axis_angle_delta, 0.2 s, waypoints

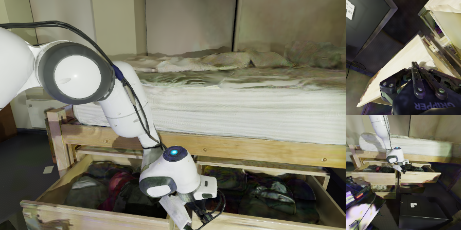R 602 -266 -463, 33 -15 -93, 41 91 0, 0. Camera 70 -501 135, 78 55 -31, 58 -82 0

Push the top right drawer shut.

position: 6.7 3.0 0.0; rotation: -0.32 -0.76 0.56 7.8
